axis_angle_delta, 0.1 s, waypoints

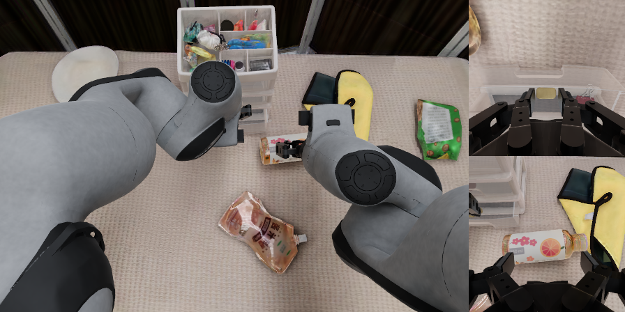R 530 -182 141, 50 1 -87, 3 -100 0, 85. L 638 1 58, 30 -2 -95, -4 100 -3, 31. Camera 236 -24 834, 36 0 -93, 0 -100 0

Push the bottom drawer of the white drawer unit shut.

right position: 0.0 -0.1 -0.1; rotation: 0.75 -0.14 -0.65 0.1; gripper: 8.5
left position: -0.4 -0.6 -2.4; rotation: -0.98 0.19 -0.10 1.2; gripper: 4.1
